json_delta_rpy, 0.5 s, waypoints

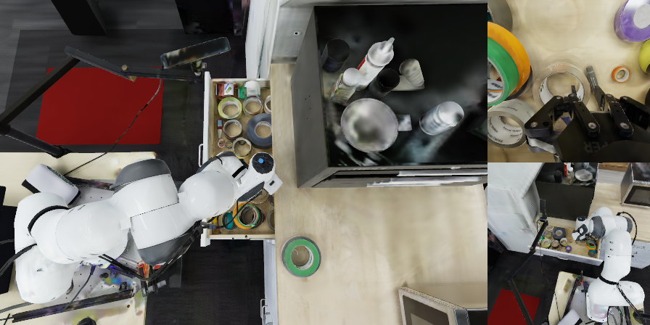R 540 231 -107, 0 0 -100, 1 100 0, 35. Camera 481 37 1091, 0 22 -97, 100 -1 0

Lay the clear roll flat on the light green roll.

{"arm": {"position": {"x": 0.9, "y": 0.4, "z": -9.1}, "rotation": {"roll": -0.1, "pitch": 0.1, "yaw": 0.1}}}
